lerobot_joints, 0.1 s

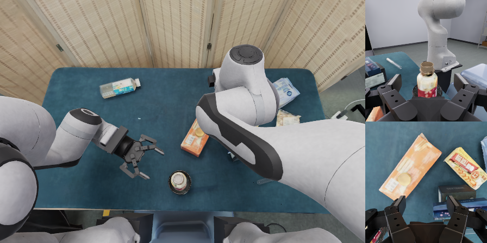R joints 24 -13 -9 -145 -2 132 -40, 424 -131 211, 0 0 -100, 22 -98 0, 66. L joints 9 5 2 -152 -51 86 117, 245 94 188, -44 -88 -18, -89 45 0, 85. Camera 124 -16 867, 39 3 -92, 4 -100 -2
{"right_j1.pos": 24.4, "right_j2.pos": -12.6, "right_j3.pos": -8.5, "right_j4.pos": -144.8, "right_j5.pos": -2.5, "right_j6.pos": 132.4, "right_j7.pos": -39.9, "right_grip.pos": 77, "left_j1.pos": 9.3, "left_j2.pos": 5.5, "left_j3.pos": 1.8, "left_j4.pos": -152.2, "left_j5.pos": -51.1, "left_j6.pos": 86.3, "left_j7.pos": 117.5, "left_grip.pos": 100}

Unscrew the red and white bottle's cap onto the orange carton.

{"right_j1.pos": 24.8, "right_j2.pos": -12.3, "right_j3.pos": -8.8, "right_j4.pos": -144.6, "right_j5.pos": -2.4, "right_j6.pos": 132.5, "right_j7.pos": -39.8, "right_grip.pos": 77, "left_j1.pos": 9.5, "left_j2.pos": 6.7, "left_j3.pos": 1.7, "left_j4.pos": -151.3, "left_j5.pos": -51.0, "left_j6.pos": 86.0, "left_j7.pos": 117.7, "left_grip.pos": 100}
